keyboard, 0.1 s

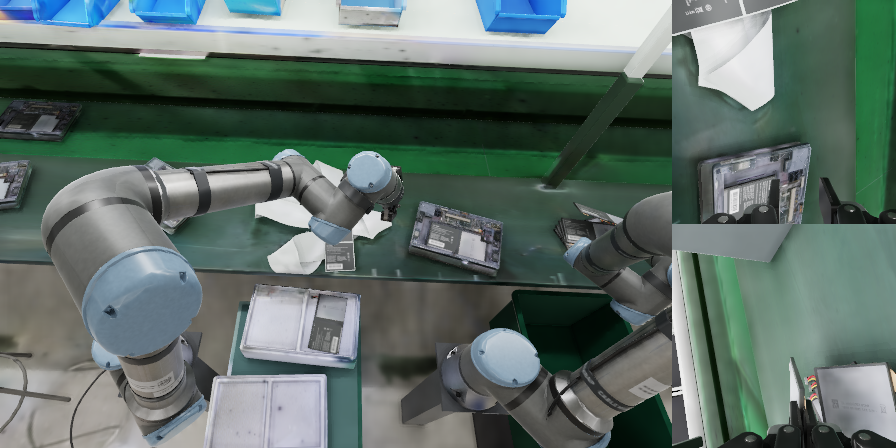R 865 871 553, 34 58 74, -24 81 -53, 5. L 179 776 576, 35 84 42, 17 -50 85, 30. Camera 975, 2 84 54, 100 -3 0

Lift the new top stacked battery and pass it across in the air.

R> a23 r6 k1 x5
